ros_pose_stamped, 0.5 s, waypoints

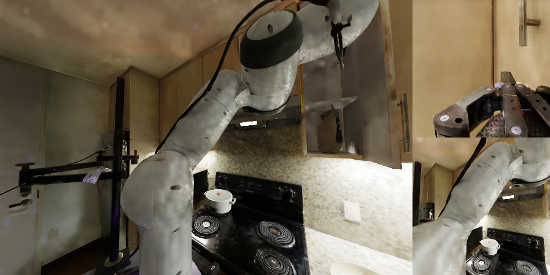R 668 -408 891, 83 40 -40, -43 90 0, 0. Camera -90 -273 685, 60 80 4, 80 -60 -2
pose: {position: {x: 0.6683, y: -0.4085, z: 0.8913}, orientation: {x: -0.187, y: 0.814, z: 0.120, w: 0.536}}
gripper: {position: 0.0000}

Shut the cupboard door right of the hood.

pose: {position: {x: 0.6707, y: -0.4053, z: 0.8982}, orientation: {x: -0.191, y: 0.816, z: 0.123, w: 0.531}}
gripper: {position: 0.0002}
